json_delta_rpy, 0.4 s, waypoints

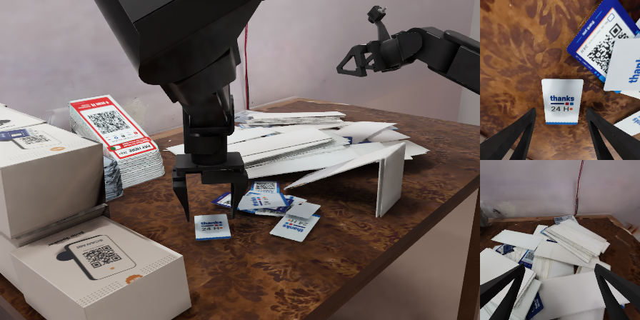R 437 -234 193, 92 0 -39, -1 -100 -1, 99. L 351 284 26, 1 0 -100, -59 -80 -1, 68. Camera -189 734 358, 68 -65 -33, -69 -72 -1

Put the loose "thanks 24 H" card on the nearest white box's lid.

{"right": {"position": {"x": 0.7, "y": 0.7, "z": 2.0}}, "left": {"position": {"x": -1.2, "y": -1.1, "z": -17.1}, "rotation": {"roll": 0.0, "pitch": 0.2, "yaw": -0.1}, "grip": 0.69}}
